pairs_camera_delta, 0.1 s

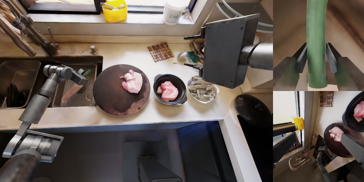R 173 -131 384, -40 -34 85, 19 88 44, 76. L -382 -98 839, 7 -1 100, 82 58 -5, 27. Camera 654, 5 -40 -92

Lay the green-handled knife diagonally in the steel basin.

R: position x=+0 y=+0 z=+0 rotation rx=+0.1 ry=+0.0 rz=-0.1 grip=+1 | L: position x=+0 y=+1 z=+4 rotation rx=+0.0 ry=+0.0 rz=-0.1 grip=-11
